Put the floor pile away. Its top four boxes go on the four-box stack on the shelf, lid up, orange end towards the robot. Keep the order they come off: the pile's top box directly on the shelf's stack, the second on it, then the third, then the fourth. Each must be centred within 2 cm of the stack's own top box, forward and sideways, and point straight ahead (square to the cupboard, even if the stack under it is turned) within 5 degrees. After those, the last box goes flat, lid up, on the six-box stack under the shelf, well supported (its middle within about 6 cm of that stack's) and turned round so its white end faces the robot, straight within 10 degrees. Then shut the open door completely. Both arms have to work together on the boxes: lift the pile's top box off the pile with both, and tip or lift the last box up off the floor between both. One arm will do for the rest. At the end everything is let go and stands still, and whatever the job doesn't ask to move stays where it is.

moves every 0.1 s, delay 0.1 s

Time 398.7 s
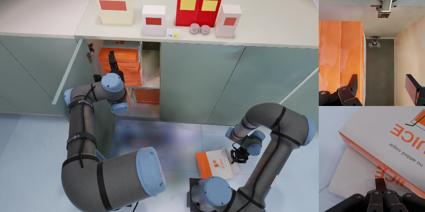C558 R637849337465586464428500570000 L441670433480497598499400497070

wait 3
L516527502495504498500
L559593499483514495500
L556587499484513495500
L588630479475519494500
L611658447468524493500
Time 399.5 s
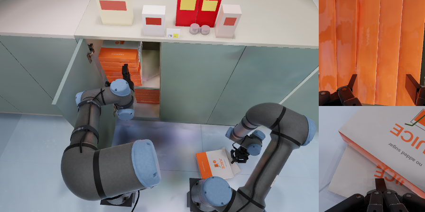C558 R637849337465586464428500570000 L457696432493514599495401514070

L597638449472521494500
L578607436476518496500
L553572446483513498500
L544560453486511498500
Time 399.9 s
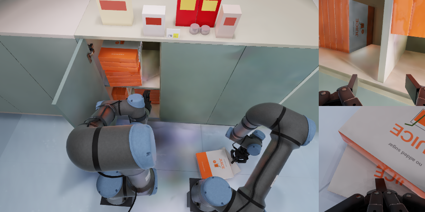C558 R637849337465586464428500570000 L490742411519546587498412547070

L510513488497503500500
hold
hold
hold
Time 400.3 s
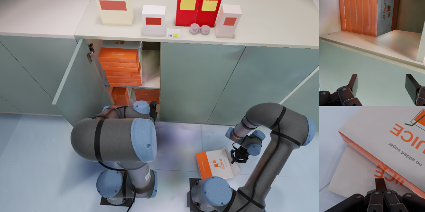C558 R637849337465586464428500570000 L496752403524552582501416554070

hold
L505504500
L517516498500504500500
L536534495499508500500
L554551487499513500500
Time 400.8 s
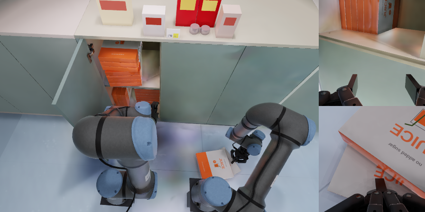C558 R637849337465586464428500570000 L500755403526552581502416554070

L568565477499516500500
L574574464499519500500
L576581450498520500500
L572582437498521500500
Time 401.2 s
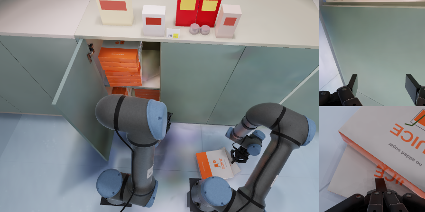C558 R637849337465586464428500570000 L524778393542553573513416553070

L564580429499520501500
L552572426499518501500
L539561430499515501500
L526546443499512500500
